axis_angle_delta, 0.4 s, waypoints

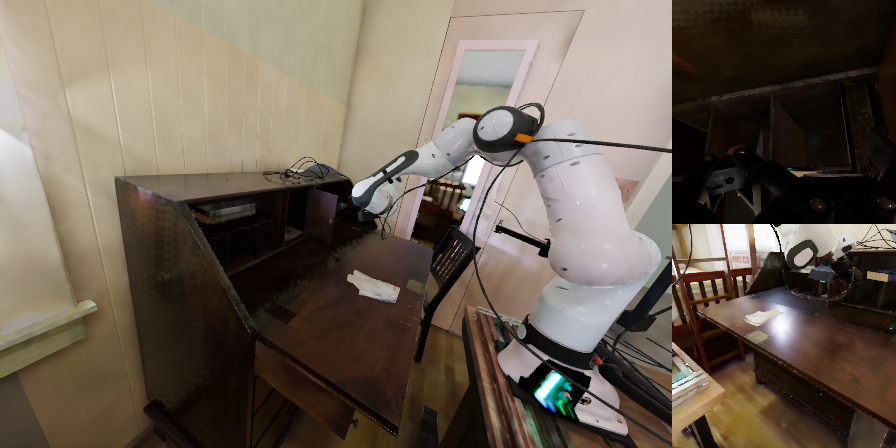R 706 -373 113, 67 -27 -70, 37 93 0, 88. Camera 356 589 419, 32 -89 -33, -91 -39 16

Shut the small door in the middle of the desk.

position: -0.2 6.6 0.5; rotation: -0.31 -0.74 0.60 2.4
